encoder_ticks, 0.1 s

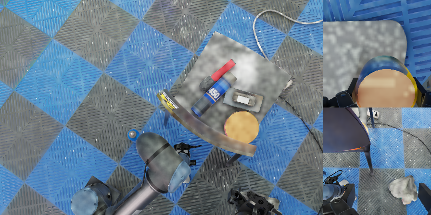R joints -73 -55 -112 -76 82 14, 378 -296 320, 47 -1 -88, -1 -100 1, 87. L joints -107 -149 -127 6 90 -49, 367 -20 -363, 0 0 -100, 53 -85 0, 73. Camera 319 -59 1617, 13 15 -98, 53 -84 -6
1212,1426,769,1186,2980,2209,87,835,349,603,2120,3072,1489,73

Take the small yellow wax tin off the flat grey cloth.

1212,1426,769,1186,2980,2209,87,826,348,597,2125,3072,1479,33
